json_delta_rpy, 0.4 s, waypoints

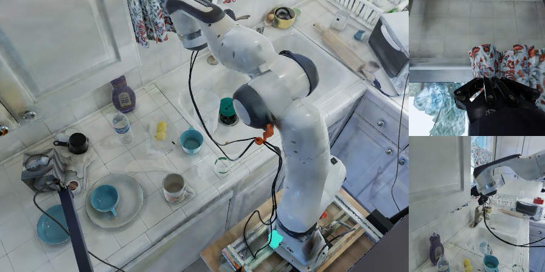R 816 -107 600, 88 -2 -47, 2 100 0, 5. Camera -115 473 1461, 42 -33 -85, -61 -79 0

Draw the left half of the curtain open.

{"arm": {"position": {"x": 3.6, "y": 0.9, "z": -0.3}, "rotation": {"roll": -0.1, "pitch": -0.1, "yaw": 0.4}, "grip": 0.00}}
